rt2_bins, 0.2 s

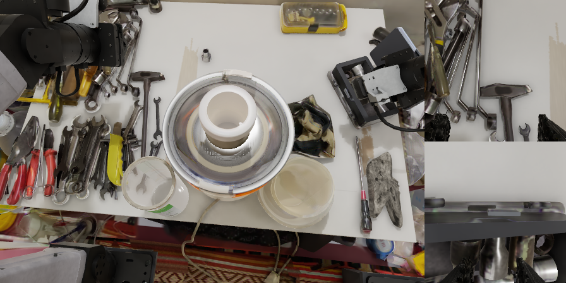R 414 -225 64, 22 33 -92, 85 40 35, 29. L 406 309 186, 62 -1 -78, 0 -100 0, 56. Camera 86 67 600, 32 7 -94, 9 -100 -4

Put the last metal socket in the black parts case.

0 142 144 134 138 124 115 178 128 128 128 128 128 128 102
